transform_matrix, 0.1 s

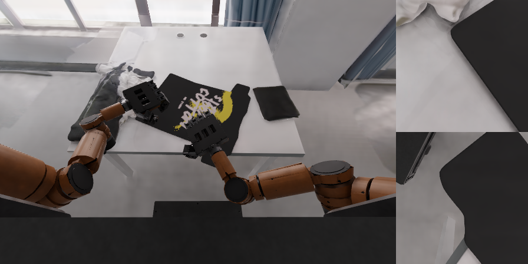R 479 -4 116, 12 -7 -99, -97 19 -13, 41, tips -95 -76 147, -97 -116 150, -74 -135 149, -37 -90 42, -19 -109 35. L 654 202 95, 10 2 -99, 95 -29 9, 41, tips -95 76 147, -97 117 150, -73 135 149, -37 91 43, -18 109 35. Base. Head 0 58. Camera 100 -1 794, 53 0 -85, 0 -100 0
right matrix: -0.198 -0.973 0.119 0.479 -0.979 0.191 -0.069 -0.004 0.045 -0.130 -0.990 0.116; gripper: 0.041; thumb: -0.095 -0.076 0.147; index: -0.097 -0.116 0.150; middle: -0.074 -0.135 0.149; ring: -0.037 -0.090 0.042; little: -0.019 -0.109 0.035
left matrix: 0.290 0.952 0.098 0.654 0.956 -0.293 0.023 0.202 0.051 0.087 -0.995 0.095; gripper: 0.041; thumb: -0.095 0.076 0.147; index: -0.097 0.117 0.150; middle: -0.073 0.135 0.149; ring: -0.037 0.091 0.043; little: -0.018 0.109 0.035
base: 0.000 0.000 0.000
head: 0.000 1.011

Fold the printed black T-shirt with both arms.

right matrix: -0.197 -0.974 0.107 0.459 -0.979 0.191 -0.067 -0.021 0.045 -0.118 -0.992 0.094; index: -0.098 -0.117 0.150; middle: -0.074 -0.136 0.150
left matrix: 0.291 0.952 0.100 0.642 0.956 -0.294 0.017 0.198 0.046 0.091 -0.995 0.082; gripper: 0.039; thumb: -0.095 0.075 0.148; middle: -0.073 0.134 0.149; ring: -0.037 0.091 0.042
head: 0.000 1.009
